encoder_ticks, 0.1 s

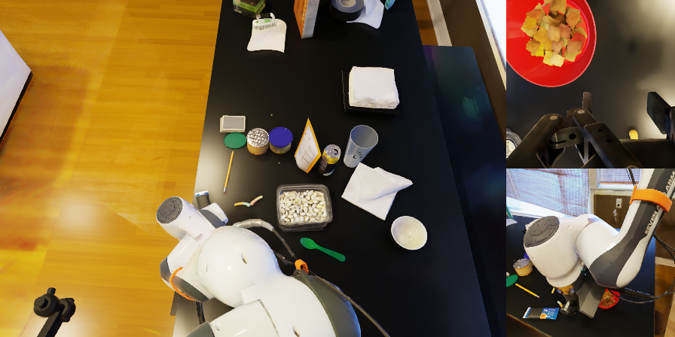R joints 24 27 17 -127 -33 141 59, 396 309 86, 4 -24 -97, -16 96 -25, 56. Camera 183 132 1138, 44 13 -89, 29 -96 0
2319,2354,2241,598,1673,3655,2717,56

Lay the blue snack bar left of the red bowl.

2292,2421,2260,693,1687,3649,2597,75
